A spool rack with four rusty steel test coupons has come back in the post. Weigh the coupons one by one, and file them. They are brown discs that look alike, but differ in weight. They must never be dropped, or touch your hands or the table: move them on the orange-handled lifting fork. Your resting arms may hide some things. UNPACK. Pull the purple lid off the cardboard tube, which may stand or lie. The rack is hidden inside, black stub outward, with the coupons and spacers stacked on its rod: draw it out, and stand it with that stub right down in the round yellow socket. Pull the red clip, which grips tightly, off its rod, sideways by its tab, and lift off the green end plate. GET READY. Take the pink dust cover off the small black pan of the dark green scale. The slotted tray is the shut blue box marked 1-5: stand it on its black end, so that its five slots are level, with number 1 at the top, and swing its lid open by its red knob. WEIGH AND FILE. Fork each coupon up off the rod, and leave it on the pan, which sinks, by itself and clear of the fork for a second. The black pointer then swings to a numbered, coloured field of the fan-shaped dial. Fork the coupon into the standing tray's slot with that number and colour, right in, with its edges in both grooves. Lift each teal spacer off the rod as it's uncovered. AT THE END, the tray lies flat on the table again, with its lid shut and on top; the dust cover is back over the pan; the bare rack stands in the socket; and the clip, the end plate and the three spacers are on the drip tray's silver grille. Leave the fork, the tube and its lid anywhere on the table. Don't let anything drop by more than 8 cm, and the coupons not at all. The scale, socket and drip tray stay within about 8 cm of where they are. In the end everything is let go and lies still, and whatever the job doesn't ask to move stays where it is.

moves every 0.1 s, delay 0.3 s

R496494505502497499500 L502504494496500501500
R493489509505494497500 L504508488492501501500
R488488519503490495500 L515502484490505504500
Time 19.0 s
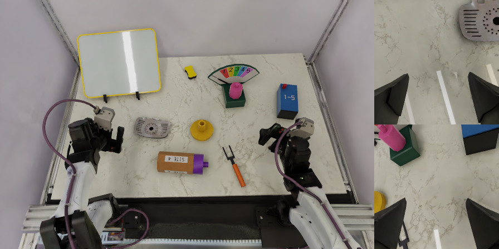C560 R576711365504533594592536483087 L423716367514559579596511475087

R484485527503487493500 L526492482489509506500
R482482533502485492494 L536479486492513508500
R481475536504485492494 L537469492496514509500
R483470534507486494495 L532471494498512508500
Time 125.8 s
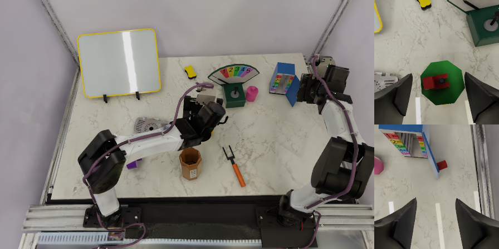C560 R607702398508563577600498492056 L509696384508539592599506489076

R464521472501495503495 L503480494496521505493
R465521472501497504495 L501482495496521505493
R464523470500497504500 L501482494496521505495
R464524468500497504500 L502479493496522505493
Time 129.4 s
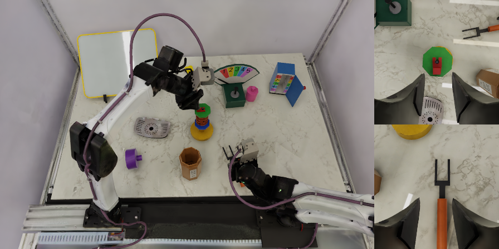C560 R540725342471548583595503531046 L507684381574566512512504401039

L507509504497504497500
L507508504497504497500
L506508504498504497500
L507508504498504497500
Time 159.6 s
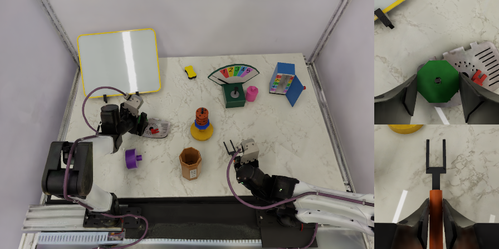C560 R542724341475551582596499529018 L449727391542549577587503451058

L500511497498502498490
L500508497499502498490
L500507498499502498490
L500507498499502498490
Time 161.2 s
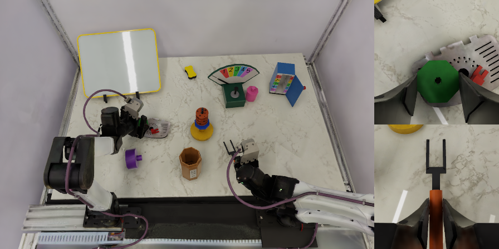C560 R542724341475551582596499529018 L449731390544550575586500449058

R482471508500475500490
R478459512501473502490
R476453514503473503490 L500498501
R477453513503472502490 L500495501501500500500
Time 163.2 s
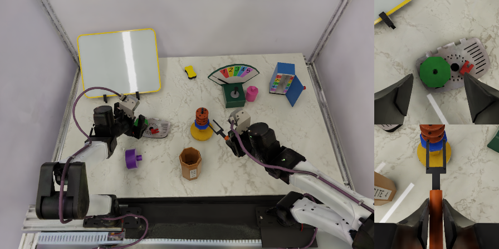C560 R533705356448551569579499561018 L448718385545547576586502449074

R501502500 L499499492
L500502492
R501501501 L500504492
L500503493
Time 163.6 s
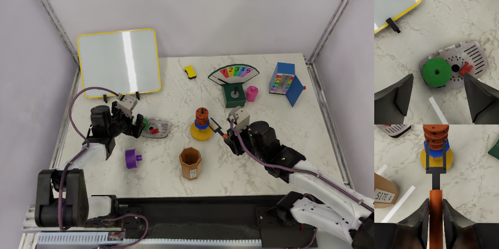C560 R531703357446549568578499563018 L447714384544544578586504449074

R500501501 L500503493
L500502494
R499500501 L500501496
L500501498
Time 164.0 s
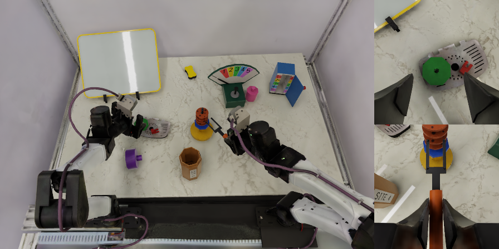C560 R531703357446549568578499562018 L447715384544545578586504449074

R499499502
R498498502
R499498502
hold
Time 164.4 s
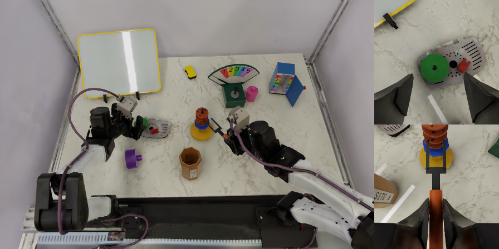C560 R531704357446550568578499562018 L447715382544546577586503449074

hold
hold
R498499502
R497499504
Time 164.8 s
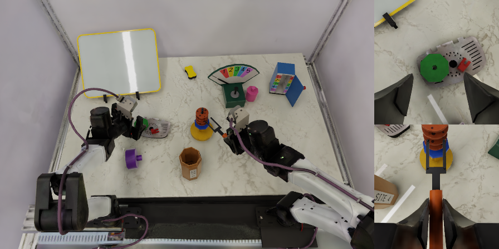C560 R531703358446550568578499562018 L447715382544546577586503449074

R497499504
R498499503
R499499502
R499499501
R499499501
R499500501499500500490
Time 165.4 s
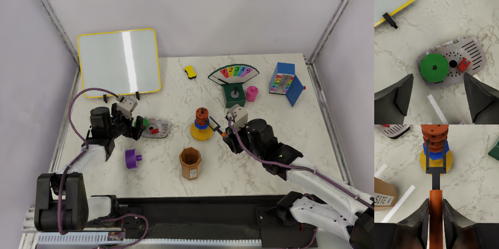C560 R530703359446550568578499562018 L447715382544546577586503449074

R499499501
R499500501
hold
R500502500
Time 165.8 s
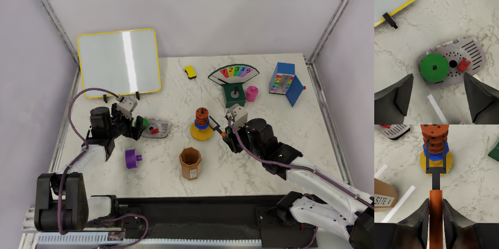C560 R530703359446549568578499562018 L447715382544546577586503449074

R500502500
hold
R499501500
R499500501
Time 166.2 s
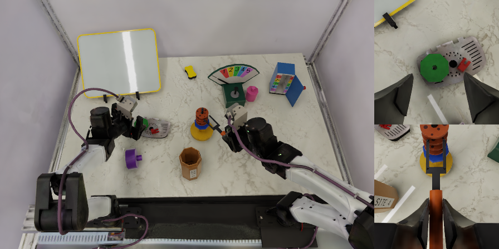C560 R530703359446550568578500562018 L447715382544546577586503449074

hold
R499500501
R499500501500500499490
hold
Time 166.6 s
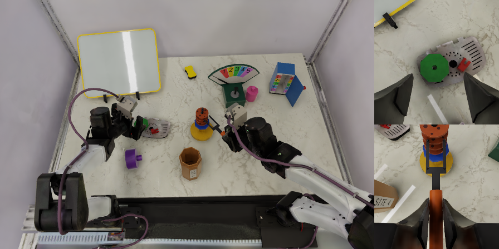C560 R530703360446550568578500562018 L447715382544546577586503449074

R496499505499500499490
R493498509498501498490
R490498513498501498490
R489499513498500498490
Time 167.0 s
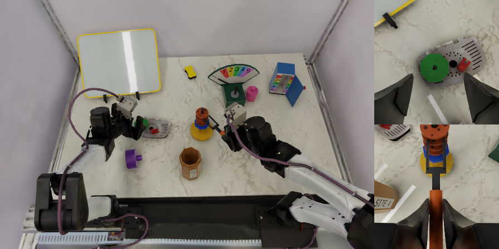C560 R529703360446550568578500562018 L447715382544546577586503449074

R494500508
R494500508499500498490
R494500507
R494501508
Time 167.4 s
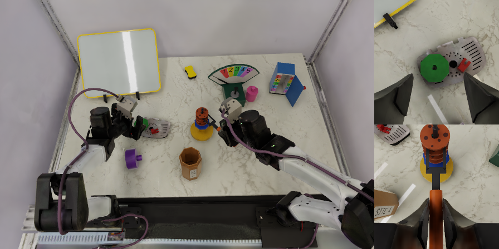C560 R526702364447552567578500562018 L447715382544546577586503449074

R495501506499501498490
R496500506
R495499507
R496501507499501499490
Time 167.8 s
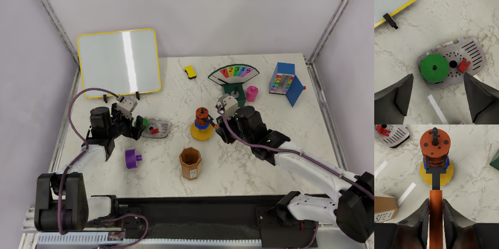C560 R524702367447554566578500562018 L447715382544545577586503449074

R497502506
R499501504
hold
hold
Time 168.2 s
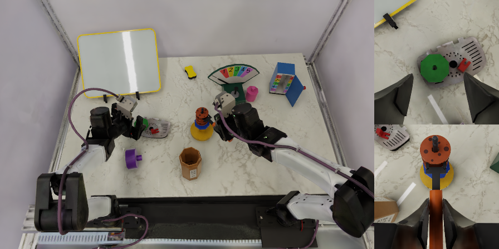C560 R522702368447554566578500563018 L447715382544545577586503449074

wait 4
R501492500502500501490
R502483500504500503490
R501476500505500504490
R501469499507500505490
R500468499507500506490
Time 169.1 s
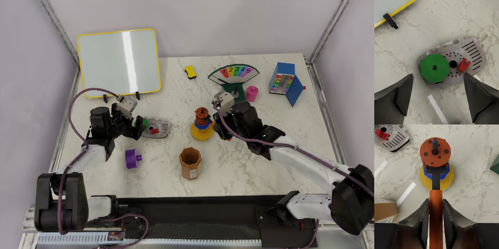C560 R522701369447554566578500563018 L447715382544545577586503449074

R500469499507500506490
R500480500505500504490
R500490500502500502490
R500495500
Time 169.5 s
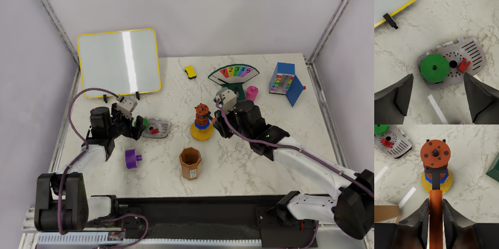C560 R522695369446549568578500563018 L447715382544545577586503449074

R500495500
R500495500
R499494500
R499495500
R499495500
R500495500
R500496500
R500496500
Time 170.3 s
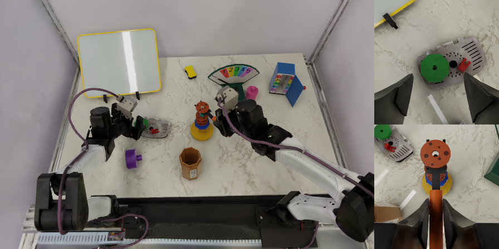C560 R522693369445548569578500563018 L447715382544546577586503449074

R500496500
R500496500
R500497500
R500498500
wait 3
R498497498501498501490
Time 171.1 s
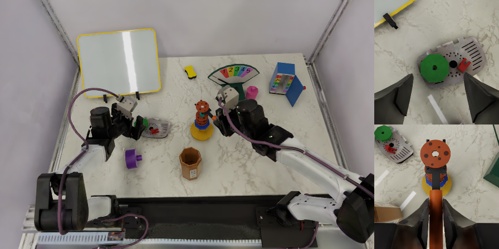C560 R522692369445547569578500562018 L447715382544546577586503449074

R496494495502495501490
R506488505504496502490
R516484515505497503490
R519486518505498502490
R520491523505502502490
R517496525505504501490
R520500531505508501490
